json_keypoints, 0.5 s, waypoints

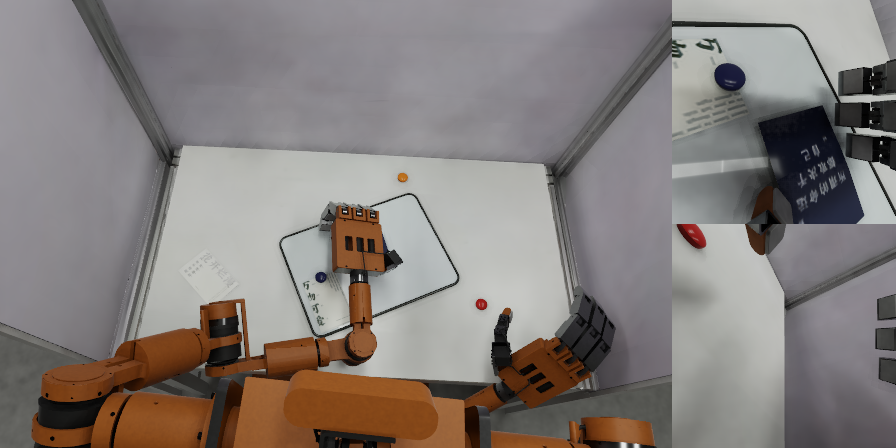R 334 -428 94, 77 0 -63, -1 100 -1, 114, tips -129 -30 147, -226 -162 111, -204 -195 108, -176 -221 95. L 478 -3 33, -14 15 -98, 59 81 4, 75, tips -130 51 137, -176 145 122, -142 164 127, -115 188 116. Camera 1 30 1214, 42 2 -91, 10 -99 2
{"right": {"points": [241.5, -427.5, 170.0, 334.8, -494.7, 94.6, 333.9, -360.7, 93.3], "thumb": [-128.9, -29.8, 147.5], "index": [-226.1, -162.0, 111.2], "middle": [-204.0, -195.0, 107.9], "ring": [-176.5, -221.2, 94.8]}, "left": {"points": [494.8, -20.6, 150.1, 506.4, 35.5, 34.5, 450.5, -40.8, 30.7], "thumb": [-129.6, 50.5, 136.7], "index": [-176.5, 144.5, 122.4], "middle": [-141.8, 164.5, 126.6], "ring": [-114.8, 188.2, 115.9]}}

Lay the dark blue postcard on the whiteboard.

{"right": {"points": [241.5, -427.3, 170.0, 334.6, -494.7, 94.7, 334.0, -360.7, 93.2], "thumb": [-129.0, -29.9, 147.4], "index": [-225.2, -161.6, 111.9], "middle": [-203.8, -194.9, 108.0], "ring": [-175.9, -220.9, 95.3]}, "left": {"points": [494.7, -23.0, 142.4, 505.8, 32.5, 26.7, 450.7, -42.9, 23.0], "thumb": [-129.7, 50.5, 136.6], "index": [-177.2, 145.2, 122.3], "ring": [-115.5, 189.0, 115.7]}}
